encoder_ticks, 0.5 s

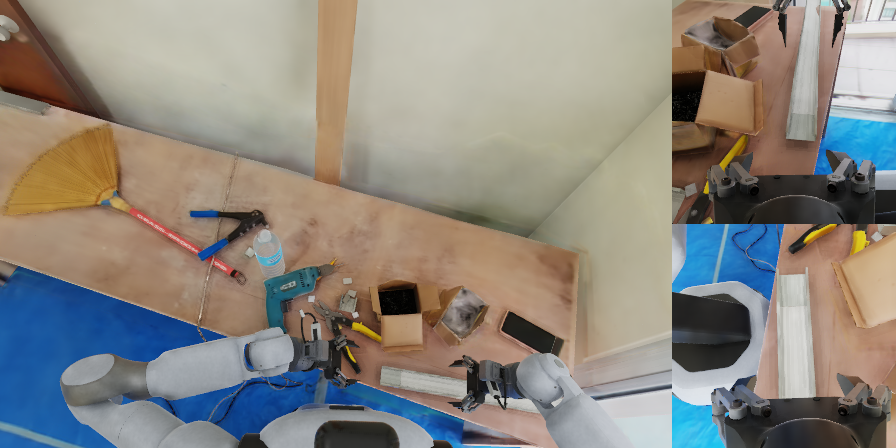R joints -151 20 93 129 17 -16 -61, 201 -289 83, 6 42 -91, 99 -14 0, 90. L joints 16 -32 47 -134 -39 42 18, 242 -44 114, 4 -69 -72, -100 -2 -3, 83. Camera 64 30 1242, 46 0 -89, 3 -100 2
332,2278,3111,3520,2243,1863,1349,90,2228,1688,2581,521,1605,2524,2251,83

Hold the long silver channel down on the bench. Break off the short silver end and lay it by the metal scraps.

332,2278,3111,3520,2243,1863,1349,90,2066,1595,2737,577,1554,2527,2246,82
